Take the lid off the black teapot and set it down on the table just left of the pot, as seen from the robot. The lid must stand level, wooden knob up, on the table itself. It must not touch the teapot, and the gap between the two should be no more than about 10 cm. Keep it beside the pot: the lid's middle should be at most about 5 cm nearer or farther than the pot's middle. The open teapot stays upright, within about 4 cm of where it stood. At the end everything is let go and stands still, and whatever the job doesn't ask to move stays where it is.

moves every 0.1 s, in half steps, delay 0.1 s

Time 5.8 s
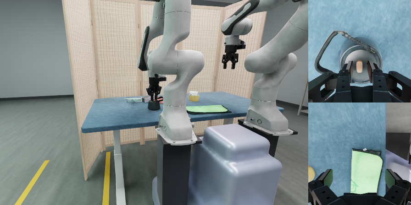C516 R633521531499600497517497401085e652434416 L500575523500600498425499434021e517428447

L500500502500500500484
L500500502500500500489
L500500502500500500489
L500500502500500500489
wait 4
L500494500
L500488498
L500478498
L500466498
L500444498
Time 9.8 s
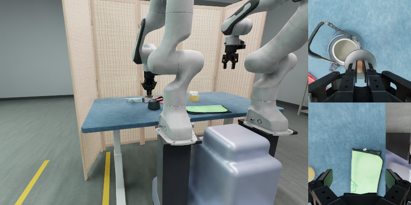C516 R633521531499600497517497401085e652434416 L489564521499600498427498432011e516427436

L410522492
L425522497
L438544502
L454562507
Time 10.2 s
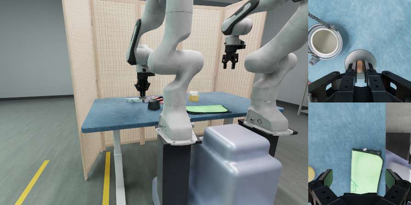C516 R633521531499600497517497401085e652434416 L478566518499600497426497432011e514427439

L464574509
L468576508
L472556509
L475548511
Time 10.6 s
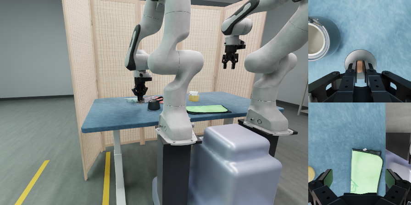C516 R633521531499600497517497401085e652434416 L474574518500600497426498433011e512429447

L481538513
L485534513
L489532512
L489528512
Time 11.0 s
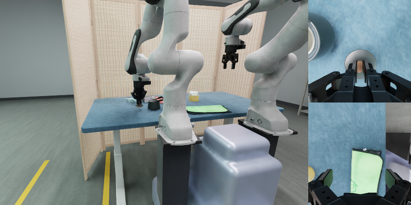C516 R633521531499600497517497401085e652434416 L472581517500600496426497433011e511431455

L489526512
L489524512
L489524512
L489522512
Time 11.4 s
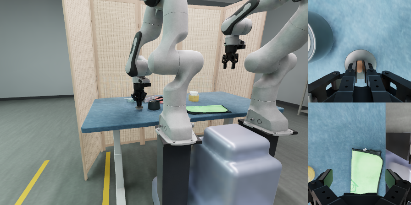C516 R633521531499600497517497401085e652434416 L472584518500600496426497433011e511432458

L490516510
L490510510
L490506510
L490504510
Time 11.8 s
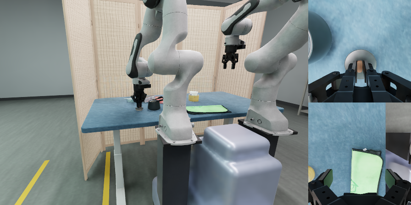C516 R633521531499600497517497401085e652434416 L472586518500600496426497433011e511433461

L490504510
L492504509
L495504505
L497502504
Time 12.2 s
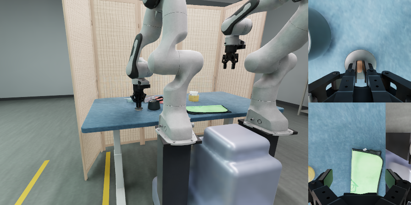C516 R633521531499600497517497401085e652434416 L471586519499600498425498434011e510434462

hold
hold
hold
hold
L500500498500498500516
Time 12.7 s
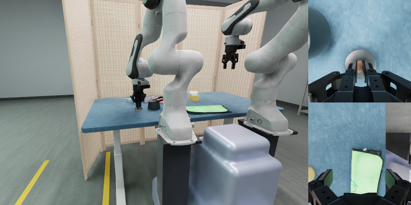C516 R633521531499600497517497401085e652434416 L471586519499600498425498434011e510434462

L500500498500498500516
L500500498500498500516
L502500498500500500507
hold
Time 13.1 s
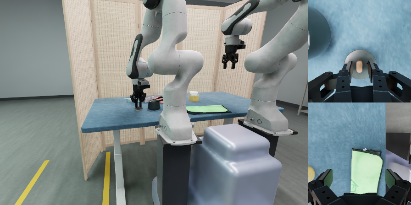C516 R633521531499600497517497401085e652434416 L471586519499600498425498434027e510434462

hold
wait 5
L500468498500500500518
L500436498500500500518
L500388498498500500540
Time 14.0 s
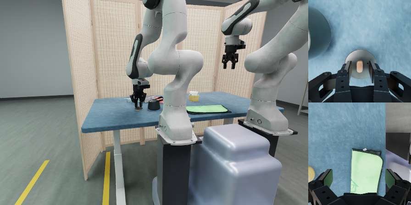C516 R633521531499600497517497401085e652434416 L471586519499600499425498434035e511433460

L505350495498498498540
L507372493499496496536
L510408490501496496527
L509452484496498497518
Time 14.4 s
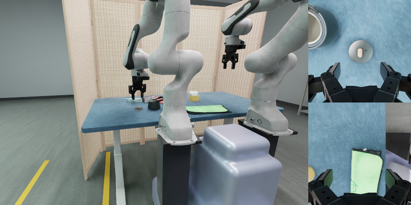C516 R633521531499600497517497401085e652434416 L470570521499600500425499434072e512429448

L510484480494498499509
L510496480492498500500
L508498481492498500500
L505494487
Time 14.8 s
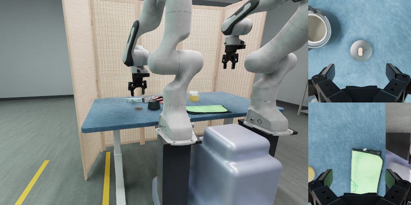C516 R633521531499600497517497401085e652434416 L471567520500600499425499434085e513428443

L503492495
L500492498
L500492500
L500496500
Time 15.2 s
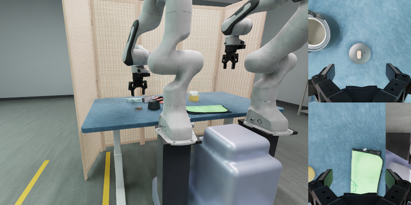C516 R633521531499600497517497401085e652434416 L471567519500600497425498434085e513428442

hold
hold
hold
hold
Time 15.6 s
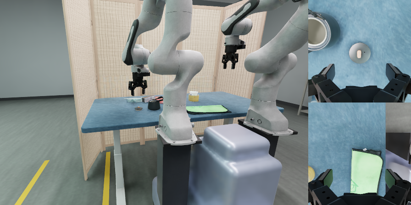C516 R633521531499600497517497401085e652434416 L471566519500600498425498433085e513428441

hold
hold
hold
hold
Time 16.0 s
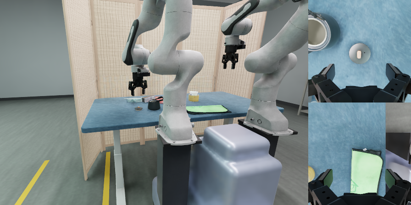C516 R633521531499600497517497401085e652434416 L471566519500600498425498434085e513428441

hold
hold
hold
hold
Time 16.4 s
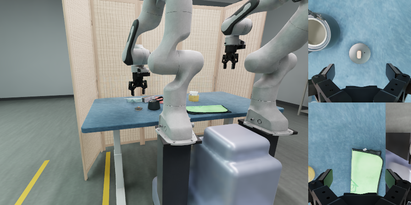C516 R633521531499600497517497401085e652434416 L471566519500600498425498434085e513428441

hold
hold
hold
hold
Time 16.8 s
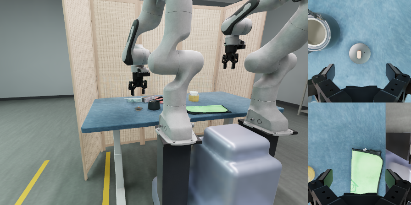C516 R633521531499600497517497401085e652434416 L471566519500600498425498434085e513428441

done
